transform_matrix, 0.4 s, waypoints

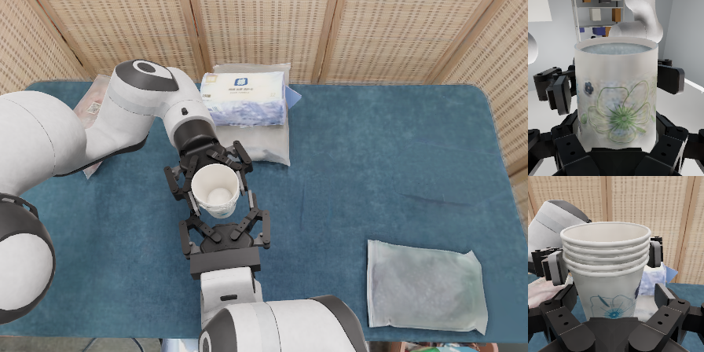R 427 51 294, 95 18 -24, 18 -98 -1, 85. L 413 51 340, -86 -42 28, 44 -90 0, 70. Camera 245 -20 862, 37 0 -93, 5 -100 1
right matrix: 0.237 0.182 0.954 0.427 0.034 -0.983 0.179 0.051 0.971 -0.011 -0.240 0.294; gripper: 0.085
left matrix: -0.250 0.441 -0.862 0.413 -0.125 -0.898 -0.423 0.051 -0.960 0.002 0.280 0.340; gripper: 0.070

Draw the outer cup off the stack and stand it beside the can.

right matrix: 0.250 0.192 0.949 0.441 0.041 -0.981 0.187 0.061 0.967 -0.008 -0.253 0.289
